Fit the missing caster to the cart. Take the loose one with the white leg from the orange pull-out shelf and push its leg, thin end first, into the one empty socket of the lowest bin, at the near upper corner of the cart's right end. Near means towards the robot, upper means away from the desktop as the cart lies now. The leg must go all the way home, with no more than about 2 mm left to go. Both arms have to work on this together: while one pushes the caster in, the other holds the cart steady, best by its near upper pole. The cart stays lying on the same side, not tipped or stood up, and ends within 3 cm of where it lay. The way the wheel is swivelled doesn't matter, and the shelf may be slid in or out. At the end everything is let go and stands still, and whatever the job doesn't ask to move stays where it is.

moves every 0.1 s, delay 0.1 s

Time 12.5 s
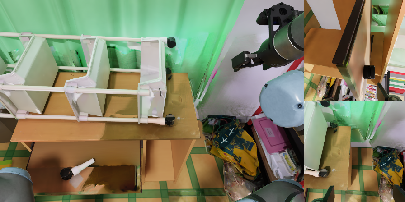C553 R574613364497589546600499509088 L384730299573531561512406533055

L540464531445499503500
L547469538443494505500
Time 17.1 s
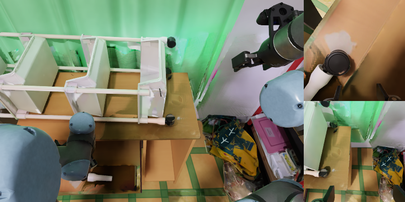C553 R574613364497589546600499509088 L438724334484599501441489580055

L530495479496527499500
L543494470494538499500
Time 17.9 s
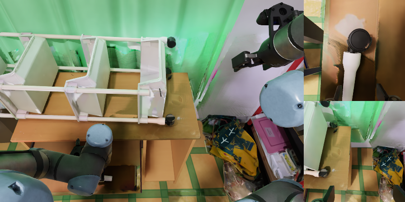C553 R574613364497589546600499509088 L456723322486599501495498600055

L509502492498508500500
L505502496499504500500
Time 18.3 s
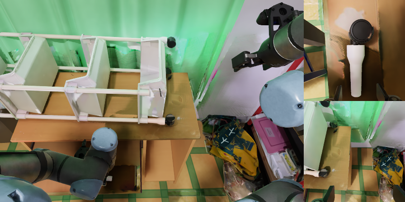C553 R574613364497589546600499509088 L458724320486599500501500600055

hold
hold
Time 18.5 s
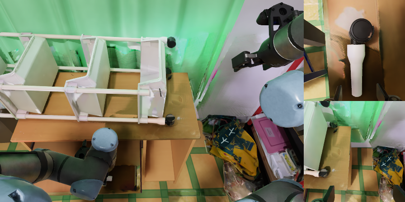C553 R574613364497589546600499509088 L458724319486599500502500600055

hold
L499508500
L498516499
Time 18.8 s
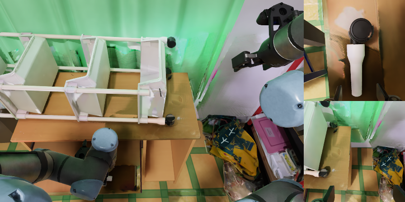C553 R574613364497589546600499509088 L458724320486599500502500600055

L497526498
L496533498500500501500
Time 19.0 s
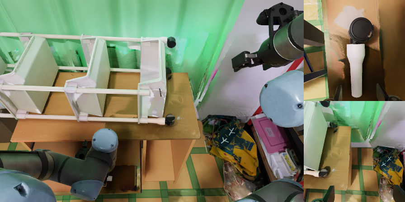C553 R574613364497589546600499509088 L458726320486599500502500600055

L496533499
L495530499
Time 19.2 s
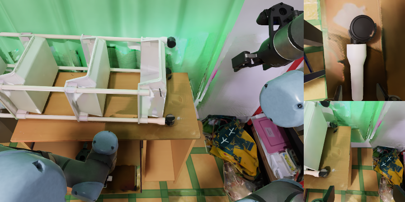C553 R574613364497589546600499509088 L458730319486599500502500600055

L496522499500500501460
L497515499500500501460
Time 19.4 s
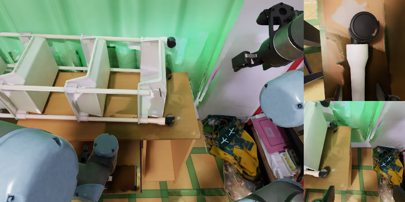C553 R574613364497589546600499509088 L458734319486599500502500600055

L498509500500500500460
L498504500
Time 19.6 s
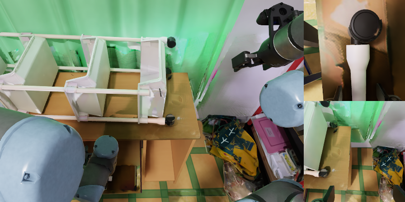C553 R574613364497589546600499509088 L457736319485599501502500600040

L499502500500500500460
L499501500500500500475
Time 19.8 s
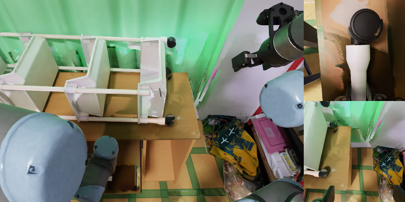C553 R574613364497589546600499509088 L457736319486599501502500600021

L499501500500500500480
L499501499500500500480
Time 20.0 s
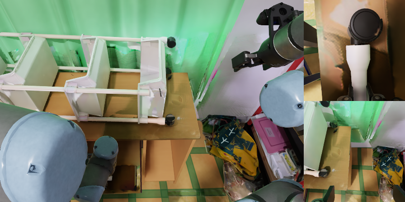C553 R574613364497589546600499509088 L457736319486599501502499600021

L499500499500500500480
hold
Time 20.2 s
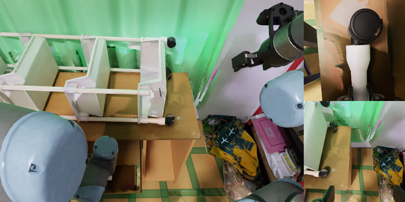C553 R574613364497589546600499509088 L457736320486599501502499600021

hold
L499492499499502500490
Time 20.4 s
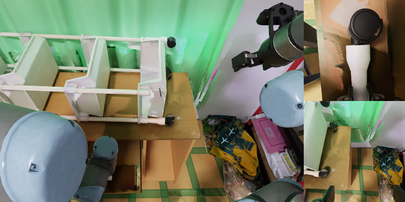C553 R574613364497589546600499509088 L457736320486599501502499600021

L500484499499505500490
L501477499499518500490
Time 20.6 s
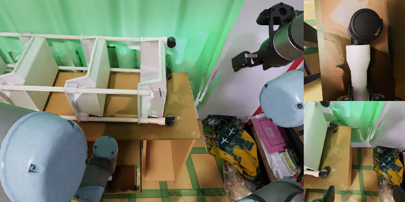C553 R574613364497589546600499509088 L457735319486599501503500600021

L502471501500531500490
L503466501500546500490
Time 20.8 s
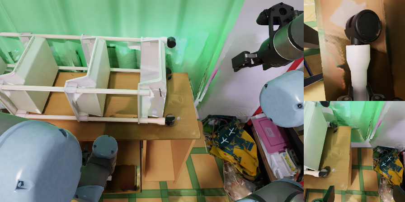C553 R574613364497589546600499509088 L457732319486599502511500599021

L503463501500558500490
L504461500500565500490
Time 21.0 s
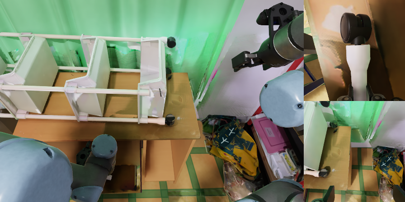C553 R574613364497589546600499509088 L458728319487599504531500595021

L504459500500569499490
L504458500500571499490
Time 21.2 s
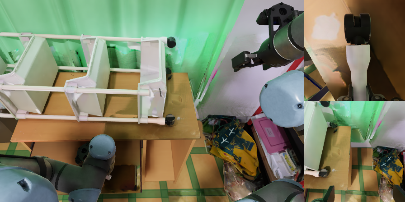C553 R574613364497589546600499509088 L458723320489599508556500583021

L504458500500572499490
L504458500500572499490
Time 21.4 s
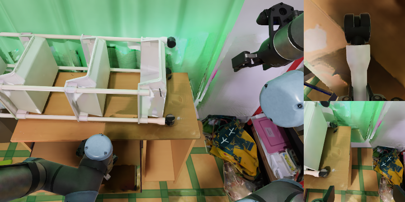C553 R574613364497589546600499509088 L459718320492599511578500562021

L505458500500573500490
R490503498502496497500 L505455503500573500490
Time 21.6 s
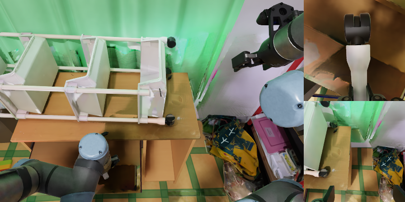C553 R574613364497589546600499509088 L459713320496599512593499536021

R481506496504491494500 L506452508500573499490
R461513492509482488500 L508443519498572499490
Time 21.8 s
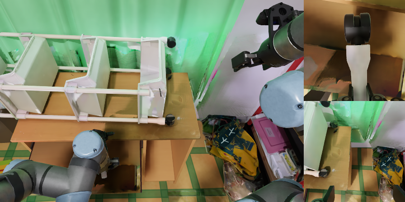C553 R573613364497589546599498511088 L460708320500599513600499505021

R445518488513475482500 L509436528497572498490
R427523484517467477500 L510427539495570498490
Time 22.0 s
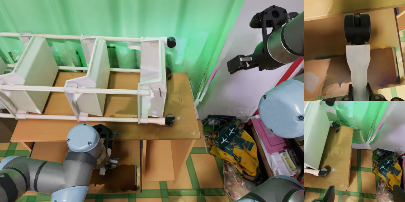C553 R568615363498587549598492518088 L461702322504599511597499475021

R414527481520461473500 L511420548494568497490
R405529480522457471467 L512416554493567497490
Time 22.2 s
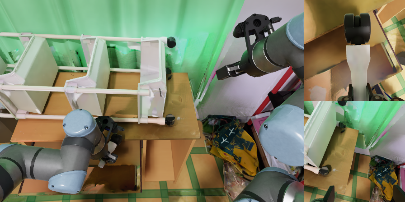C553 R559618361499584555593480531088 L462693327507599507585497448021

R400530479524454469467 L512414558492566497490
R397531479524453469467 L512413561492565498490
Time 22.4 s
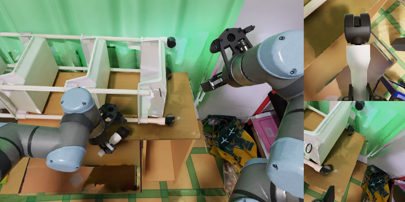C553 R548621358499579562582466545088 L464683334510600501568494427021

R395531478525452468490 L512413562492565498490
R394531477525452468474 L520415559492560498490
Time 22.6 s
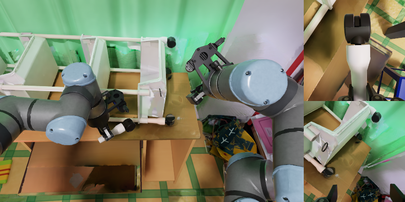C553 R535625356496572569567450556064 L465672342510599495545491411021

R394531476525453468490 L528418556492556498490
R401529477523456470500 L539430545493541499490
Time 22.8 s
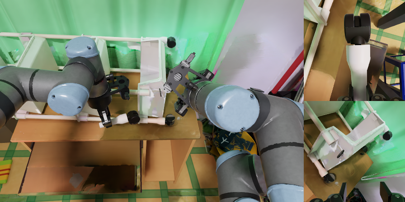C553 R519630353490564576542434562054 L469660351508599488516487402021

R409527478521460472500 L548442535494527500490
R427523482517467478500 L547457524496515501490
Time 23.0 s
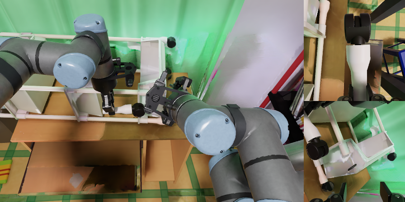C553 R510632351485560578527426562054 L473654355507599485504485401021

R442519485513474482500 L542469516497507501490
R462513490509483488500 L529480509498503501490
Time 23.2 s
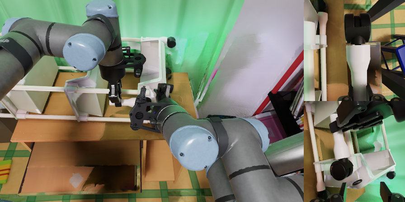C553 R500635349478556580509419559054 L480648358505598483499483401021

R477508494505490493500 L518488504
R488504497503495496500 L510493502
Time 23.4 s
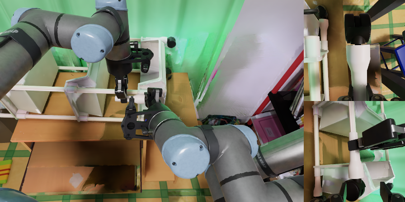C553 R497636348477555580504418557054 L482647358505598482499482402021

R494502498502497498500 L505496500
R497501499 L502498500
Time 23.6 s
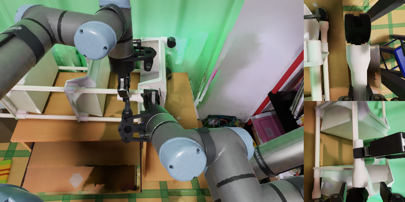C553 R496637348476554581502417556054 L483646359505598482498482402021

R498501499
R499501500
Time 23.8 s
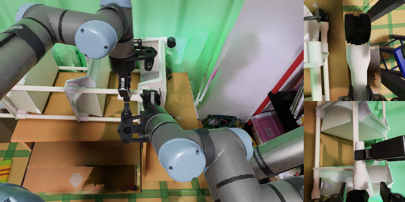C553 R496637348476554581501417556054 L483646359505598482498482402021

hold
hold
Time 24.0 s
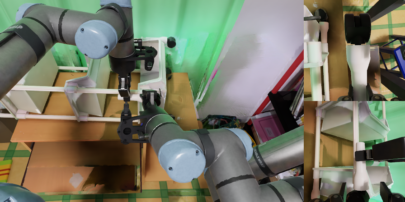C553 R496637348475554581501417556054 L483646359505598482499482402021

hold
hold
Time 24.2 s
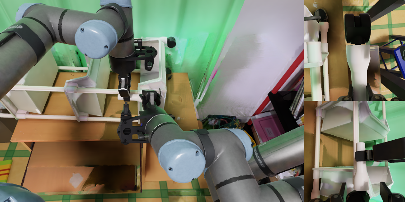C553 R496637348475554581501417555054 L483646359505598482499482402021

hold
R502506510
R502512519499500500500
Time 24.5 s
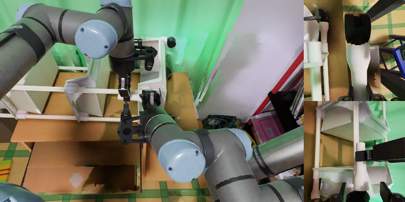C553 R496637348475554581501417555054 L483646359505598482499482402021

R503518529499499499500
R503523536
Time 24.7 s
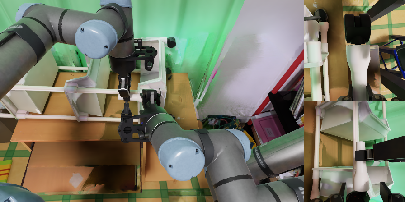C553 R496639350475554581501417556054 L483646359505598482499482402021

R502523535
R502521533
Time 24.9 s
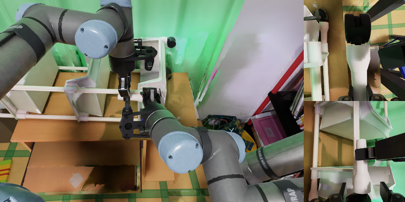C553 R496642355475554580500417556054 L483646359505598482499482402021

R501516524500499500460
R501511517500499500460
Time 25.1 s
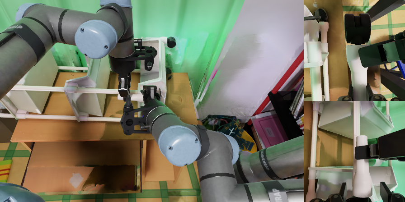C553 R496644359475555580500417556054 L483646359505598482499482402021

R501506510500499500460
R500503505
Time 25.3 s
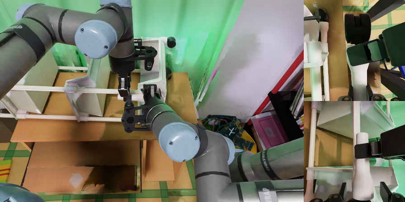C553 R496645360475554580500417556047 L483646359505598482499482402021

R500502502500500500460
R500500501500500500467
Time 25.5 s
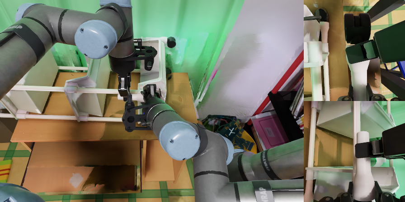C553 R496645361475555580499417556033 L483646359505598482499482402021

R500500500500500500467
R500500500500500500467
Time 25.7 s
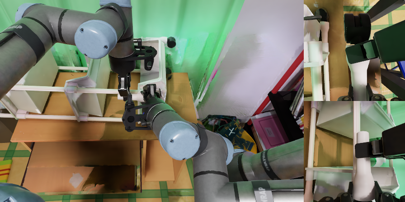C553 R496645361475554580500417556033 L483646359505598482499482402021

hold
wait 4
L501499499500500500532
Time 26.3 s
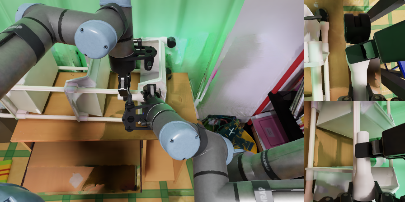C553 R496645361475554580500417556033 L483646359505598482499482402021

L501499499500500500532
R509502502 L494494499501500497532
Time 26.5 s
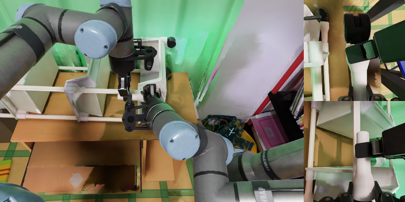C553 R496646361475555580499417556033 L483646359505598482499482402021

R518503503501501500490 L486490499501500494532
R535505506 L481491510503499487523
